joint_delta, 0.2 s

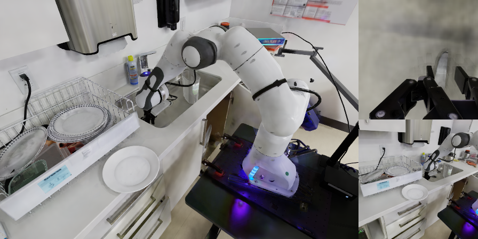R joints 2 52 -3 -98 7 152 -10, 656 -13 -104, 1 2 -100, -4 100 2, 36. Camera -15 604 686, 45 -62 -64, -81 -59 0

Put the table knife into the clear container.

R495527508519504517495499
